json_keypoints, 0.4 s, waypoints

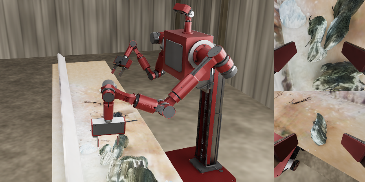R 284 -635 134, 59 24 -77, 37 -93 0, 92. L 625 380 96, -3 -26 -96, -99 15 -1, 92. Camera 942 1678 855, -32 -88 -34, -94 34 0
{"right": {"points": [212.6, -663.9, 226.5, 262.9, -583.2, 134.3, 304.9, -687.0, 134.4]}, "left": {"points": [628.0, 411.6, 212.0, 569.3, 388.2, 95.6, 680.0, 371.6, 96.9]}}

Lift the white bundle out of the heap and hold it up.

{"right": {"points": [211.8, -662.4, 224.6, 262.9, -582.2, 132.6, 304.6, -685.4, 133.2]}, "left": {"points": [628.5, 416.9, 210.1, 569.7, 393.6, 93.8, 680.3, 376.8, 95.0]}}
